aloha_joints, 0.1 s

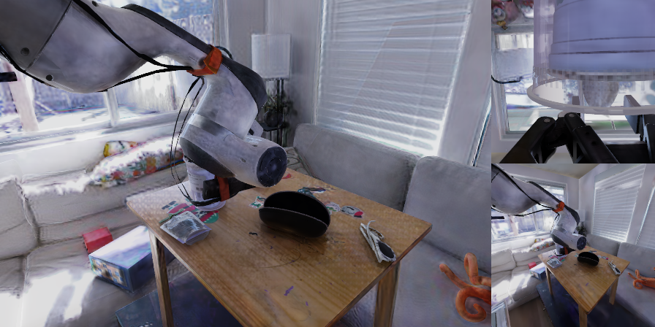R joints -13 1 4 -129 87 101 -128, 563 162 167, 26 95 -15, -96 27 1, 49. Camera 125 -460 415, 64 66 -38, 71 -70 -2
[-0.228, 0.014, 0.072, -2.248, 1.511, 1.763, -2.229, 0.56]

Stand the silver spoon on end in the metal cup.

[-0.223, 0.022, 0.073, -2.230, 1.523, 1.764, -2.228, 0.56]
